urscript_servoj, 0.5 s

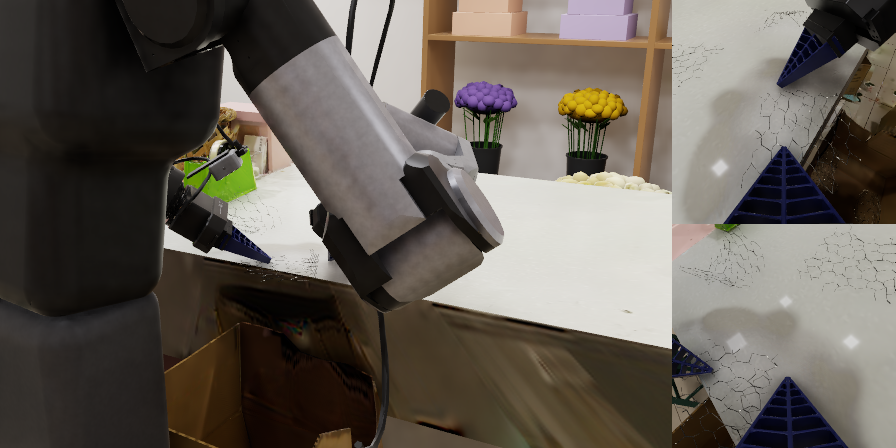R joints -20 -36 21 -111 -63 62 -108, 378 -44 11, 31 70 -64, 81 -55 -21, 0. L joints 2 41 -36 -131 21 38 87, 313 28 11, 57 -64 -52, -75 -66 0, 0. Camera -507 -697 400, 77 56 -30, 59 -81 0
servoj([-0.3521, -0.6287, 0.3709, -1.9296, -1.1002, 1.0867, -1.8879]) # right
rq_move(255) # right
servoj([0.0285, 0.7198, -0.6211, -2.2797, 0.3714, 0.6551, 1.5173]) # left
rq_move(255) # left

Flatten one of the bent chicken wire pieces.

servoj([-0.3796, -0.6631, 0.3359, -2.0115, -1.1080, 1.1710, -1.7913]) # right
servoj([0.0194, 0.7495, -0.5798, -2.3898, 0.3985, 0.7755, 1.4795]) # left
